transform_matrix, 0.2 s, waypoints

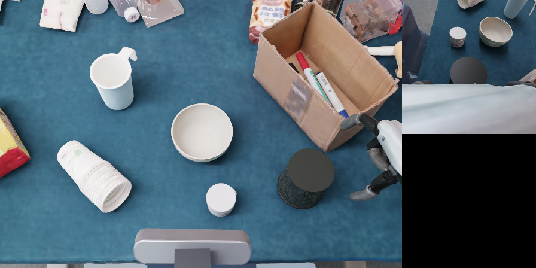R 276 -244 163, 6 69 -72, 98 8 16, 103, tips -19 69 137, -29 163 141, -34 76 91, -46 75 79, -60 76 58. L 285 408 218, 39 -47 -79, 89 0 45, 103, tips 7 69 136, 16 163 136, 25 79 87, 42 76 78, 55 79 64. Camera -7 -5 859, 42 1 -91, 4 -100 1
right matrix: -0.166 0.984 0.060 0.276 0.717 0.079 0.693 -0.244 0.677 0.158 -0.719 0.163; gripper: 0.103; thumb: -0.019 0.069 0.137; index: -0.029 0.163 0.141; middle: -0.034 0.076 0.091; ring: -0.046 0.075 0.079; little: -0.060 0.076 0.058
left matrix: 0.215 0.894 0.394 0.285 0.882 -0.004 -0.472 0.408 -0.420 0.449 -0.789 0.218; gripper: 0.103; thumb: 0.007 0.069 0.136; index: 0.016 0.163 0.136; middle: 0.025 0.079 0.087; ring: 0.042 0.076 0.078; little: 0.055 0.079 0.064

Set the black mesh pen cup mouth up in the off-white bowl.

right matrix: -0.105 0.994 0.010 0.278 0.707 0.068 0.704 -0.220 0.699 0.081 -0.710 0.152
